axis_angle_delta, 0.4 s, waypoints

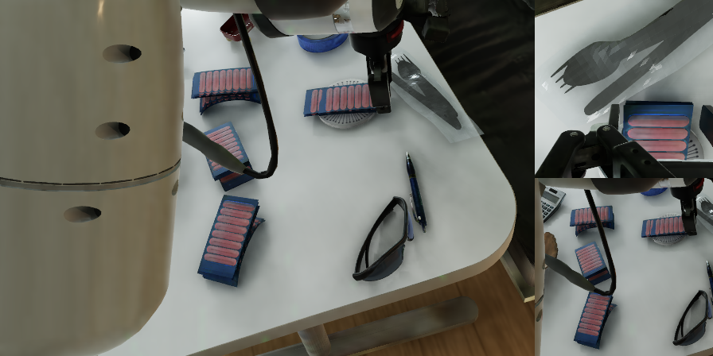R 626 -107 23, 0 -1 -100, -100 -8 0, 70. Camera -17 -219 717, 54 31 -78, 18 -95 -25

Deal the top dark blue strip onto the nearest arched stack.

position: 0.1 0.0 0.0; rotation: 0.09 -0.49 0.87 0.2; gripper: 6.1
